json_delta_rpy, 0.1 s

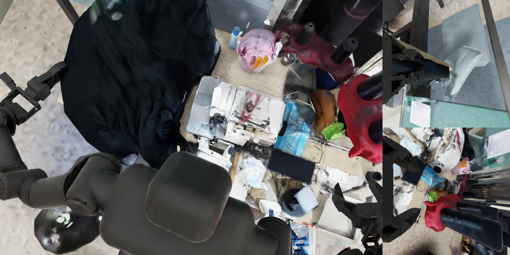R 269 -432 203, 75 34 -57, 41 -91 -1, 94. L 336 598 23, 93 -30 -22, 18 -14 97, 20. Camera 57 -9 1228, 19 7 -98, 35 -94 0

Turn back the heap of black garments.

{"left": {"position": {"x": -0.3, "y": -1.2, "z": 13.6}, "rotation": {"roll": 5.2, "pitch": -0.4, "yaw": -0.9}, "grip": 0.00}}
